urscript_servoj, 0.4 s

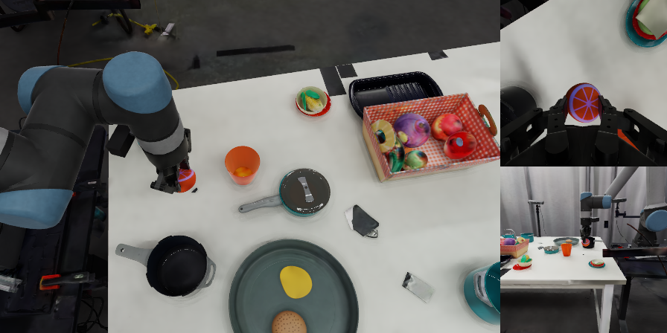R joints -188 -79 132 -143 -90 -168, 428 75 109, -1 0 -100, 34 94 0, 40. Camera 553 -218 708, 3 45 -89, 100 -7 0
servoj([-3.2831, -1.3844, 2.3120, -2.4949, -1.5683, -2.9340])
rq_move(135)

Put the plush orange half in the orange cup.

servoj([-3.2715, -1.4345, 2.2549, -2.3927, -1.5683, -2.9220])
rq_move(255)
